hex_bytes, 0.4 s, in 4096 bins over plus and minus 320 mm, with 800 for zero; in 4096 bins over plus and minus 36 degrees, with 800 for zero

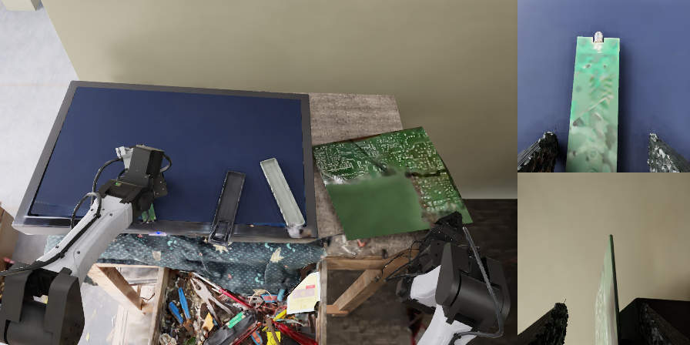R 553 885 409, 65 4 76, 4 99 -9, 47. L -243 847 477, -21 77 60, 94 -1 34, 59. Camera 969, 5 85 52, 100 -5 0

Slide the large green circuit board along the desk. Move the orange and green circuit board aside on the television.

7F280180E8047FC817FFF7FD7EB7D78307C581BFFF
